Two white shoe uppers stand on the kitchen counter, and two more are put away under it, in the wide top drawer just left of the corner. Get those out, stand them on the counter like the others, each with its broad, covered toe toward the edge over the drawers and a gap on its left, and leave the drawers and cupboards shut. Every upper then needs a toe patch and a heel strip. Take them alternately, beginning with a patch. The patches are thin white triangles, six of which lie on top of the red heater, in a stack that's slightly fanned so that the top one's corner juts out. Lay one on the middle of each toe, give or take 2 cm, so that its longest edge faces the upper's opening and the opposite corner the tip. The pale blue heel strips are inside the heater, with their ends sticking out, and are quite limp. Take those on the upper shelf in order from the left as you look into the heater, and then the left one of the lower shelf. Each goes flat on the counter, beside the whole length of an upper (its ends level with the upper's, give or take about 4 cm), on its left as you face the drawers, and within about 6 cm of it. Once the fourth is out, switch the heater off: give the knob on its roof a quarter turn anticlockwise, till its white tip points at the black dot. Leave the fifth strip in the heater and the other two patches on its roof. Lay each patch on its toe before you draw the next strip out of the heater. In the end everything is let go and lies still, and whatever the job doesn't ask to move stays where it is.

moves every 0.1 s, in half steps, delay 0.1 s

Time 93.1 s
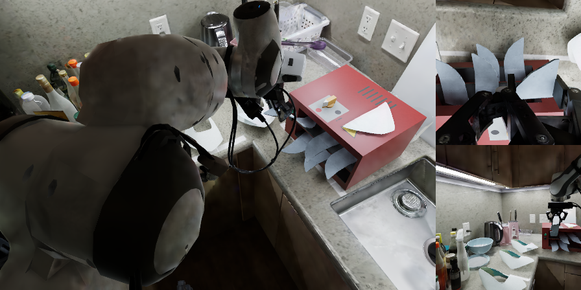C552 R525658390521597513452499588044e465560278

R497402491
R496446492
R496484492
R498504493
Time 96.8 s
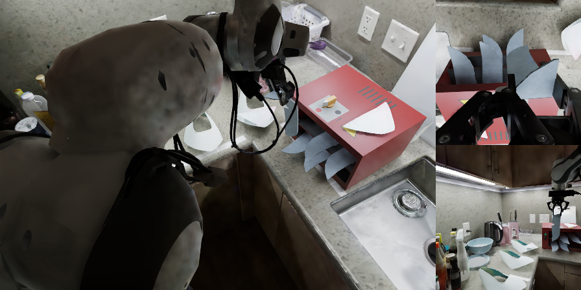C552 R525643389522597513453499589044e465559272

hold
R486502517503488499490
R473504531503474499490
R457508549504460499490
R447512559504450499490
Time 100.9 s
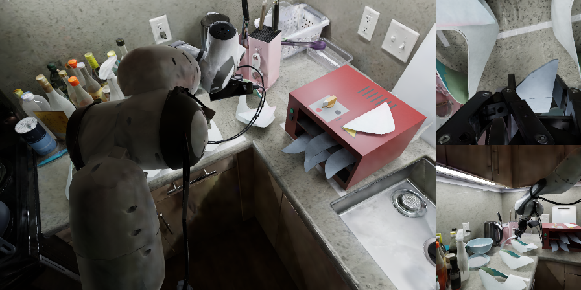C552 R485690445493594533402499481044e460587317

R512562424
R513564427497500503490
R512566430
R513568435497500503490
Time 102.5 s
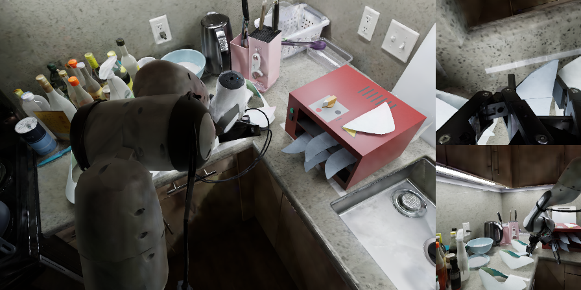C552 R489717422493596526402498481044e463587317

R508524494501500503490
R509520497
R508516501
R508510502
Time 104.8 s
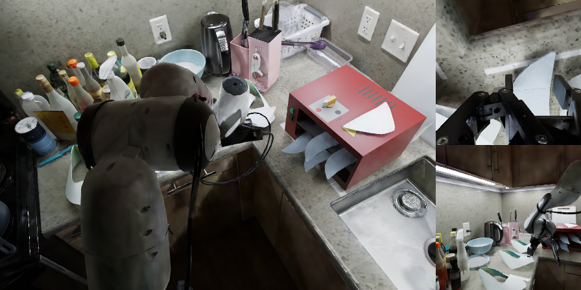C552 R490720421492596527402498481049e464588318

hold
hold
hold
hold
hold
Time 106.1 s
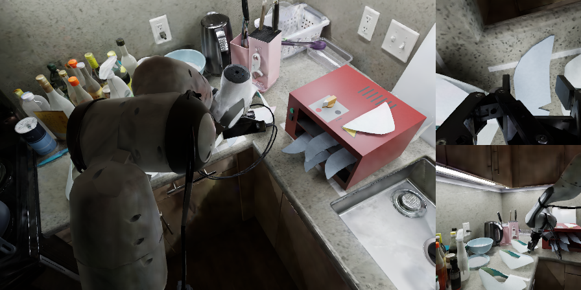C552 R494708421494596526402498482055e463583313

R554390438494546506500
R560404439491550508500
R565412443491552508500
R565414448491554508500
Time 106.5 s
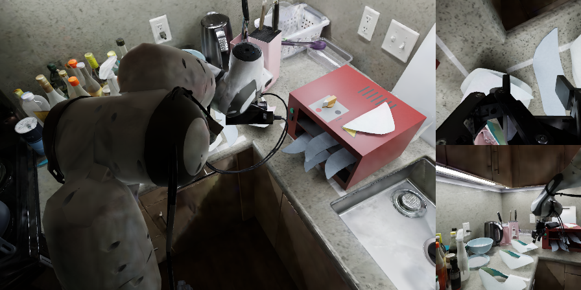C552 R504691415497597524400496505055e463574304

R566414452491554508500
R566412458493554508500
R567412463493554508500
R569414463493554508500
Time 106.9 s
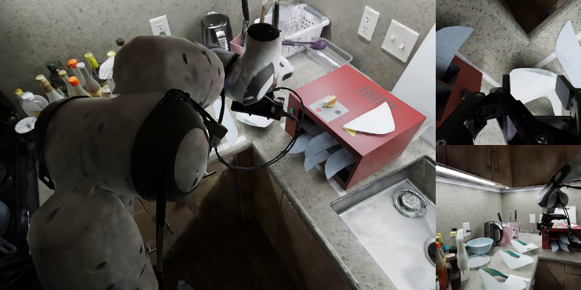C552 R516679408501598520406494533055e464570299

R572422465491554508500
R574430465491554508500
R576444468492552506500
R578454468492550506500
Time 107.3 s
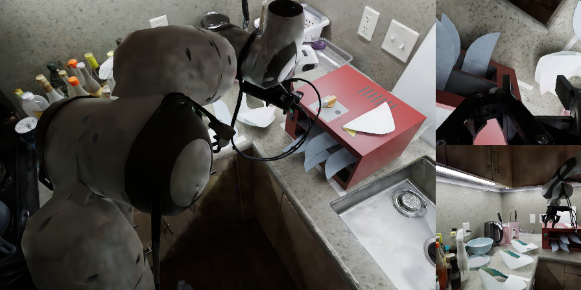C552 R528667403503599515419493559055e466569296

R556472478494534504500
R561480480494534504500
R569488481494536504500
R581492478492542506500
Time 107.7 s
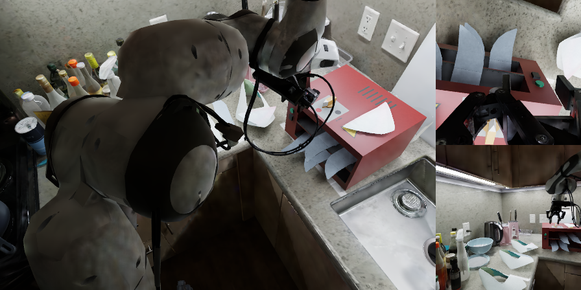C552 R538661399503599512434493575055e468569296

R590496477492544506500
R593500478492544506500
R592504482494544506500
R590506483496542507505
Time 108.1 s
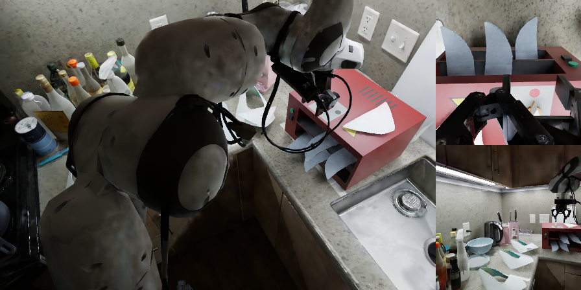C552 R551659393504600506452496588055e471572299

R589508485495542509505
R563508495498530508500
R559506498498528506500
R552506500500526506500
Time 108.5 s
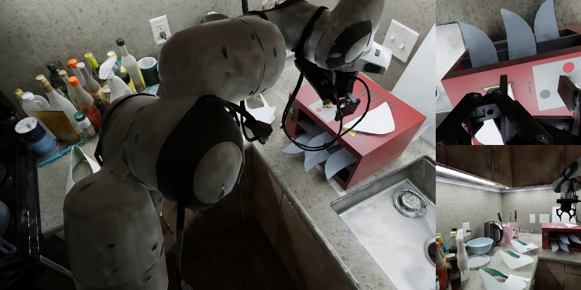C552 R563659388503600502471499596060e476576303

R551504500500526506500
R540504500500518506500
R537504502500516506500
R532506504502514507500
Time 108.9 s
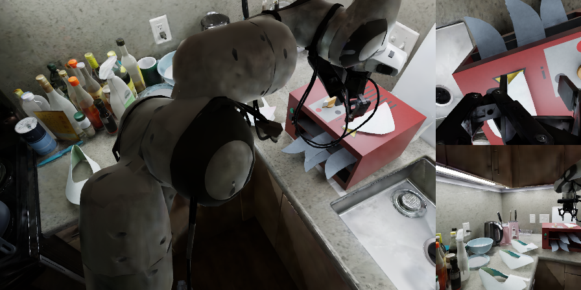C552 R570659387503600500482500598060e480580306

R530504504503514505500
R528506503503512505500
R525504502503512505500
R522504503503510505500
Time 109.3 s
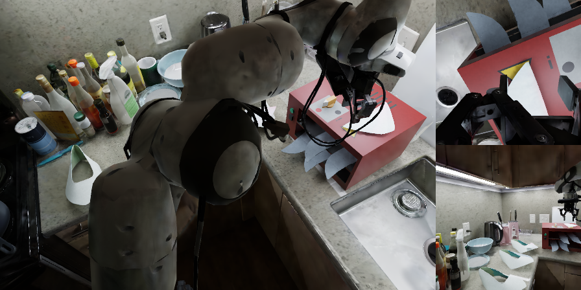C552 R574659386502600499488501599060e482582307

R522504503503510505500
R522504503503510505500
R517504506504506506500
R512504508504504506500
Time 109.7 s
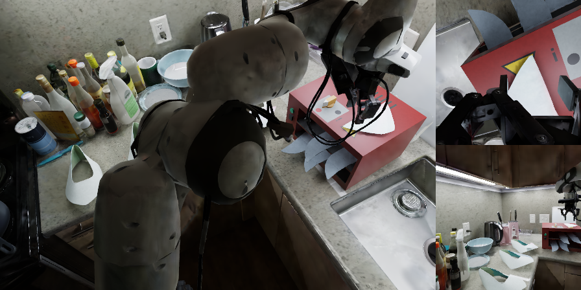C552 R576659385502600498493502600060e484584308

R508504509504502506500
R506504508504502506500
R506504508504502506500
R504504508504502506500
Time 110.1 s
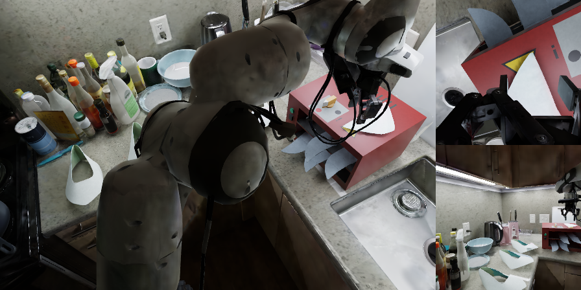C552 R577659385502600498494502600060e485585309

R504504506
R503504505
R501502504
R499500504
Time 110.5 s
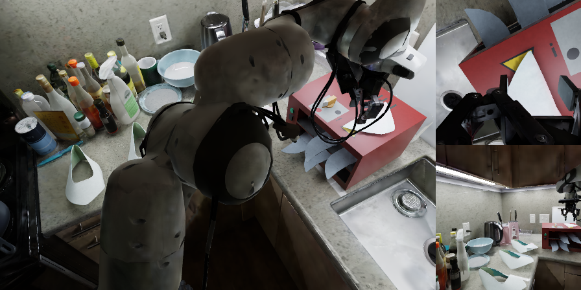C552 R578660385500600499496501600060e486586309

hold
hold
hold
hold
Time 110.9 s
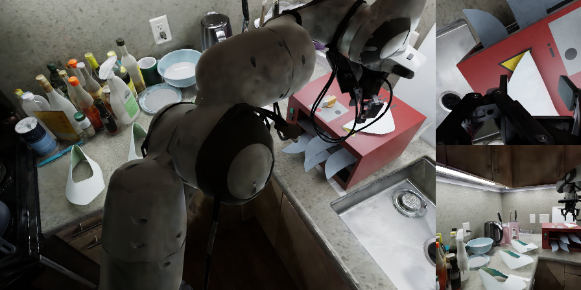C552 R578660386500600499495501600060e486586309

hold
R499520497500496500500
R499538497500494500500
R499554497500494500500
R501564498
R504564501
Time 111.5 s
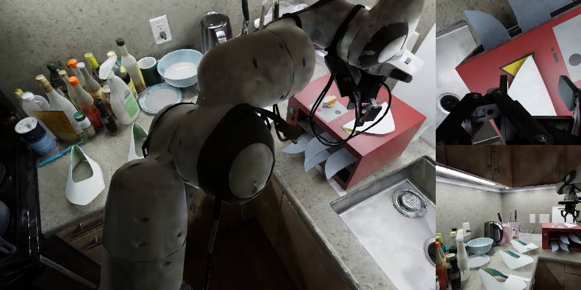C552 R577664385498600498493502600060e487587310

R506560502
R504540501504498495500
R504524501506498496500
R504510501506498496500
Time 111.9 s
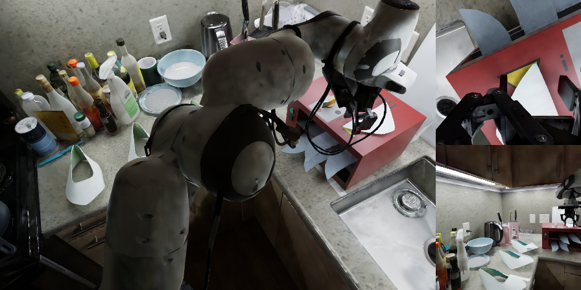C552 R577672385498600498492502600060e487589311

hold
R500502500503500497460
R500502500503500497460
R498502499503500499460
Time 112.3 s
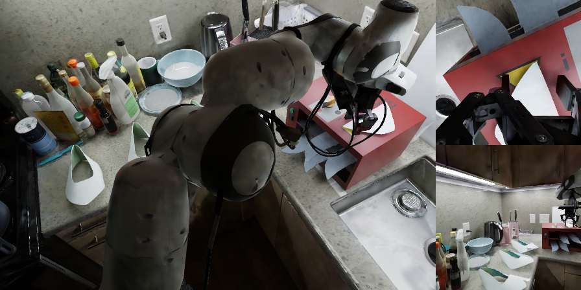C552 R578672386499600498491501600051e487589311

R494500498503500499460
R492498498502500501460
R492498498502500501460
R494498498500500500460
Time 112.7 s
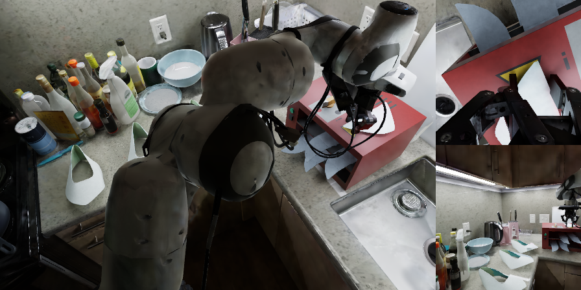C552 R578673386500600500491500600040e486588311

hold
hold
hold
R504498499
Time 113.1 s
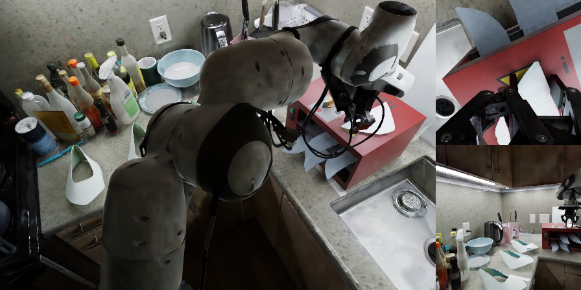C552 R577672386499600500491500600040e486587310

R504464499
R502432501
R477414505
R449412507497502501490
R422438508494504500490
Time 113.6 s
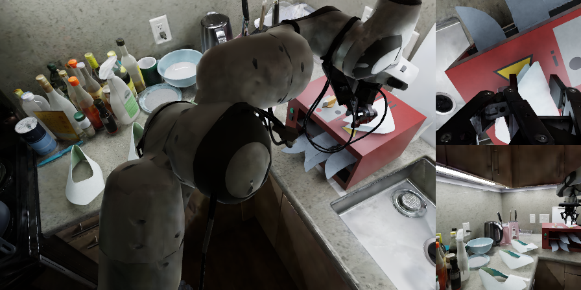C552 R576665387500600503490497600040e484585309

R407468508493508502490
R399494505491508501490
R401508501491508501490
R405508501494508500490
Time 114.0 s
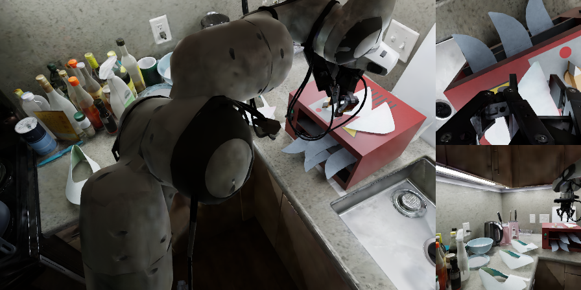C552 R563659391499600502491498600040e478579306

R411506503495508496490
R411504503497510497490
R411502503497510497490
R411500503497508497490
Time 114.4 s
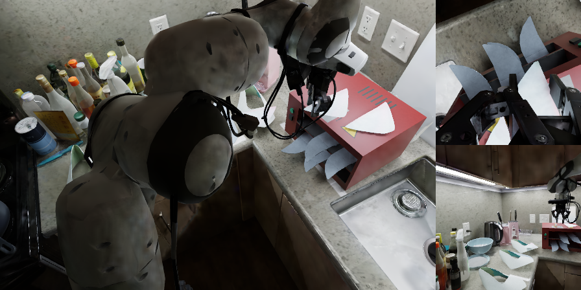C552 R548661394498600501493499600040e471575304

R413500503497508497490
R414502506497508497490
R413502508499508497490
R415506508499510496490
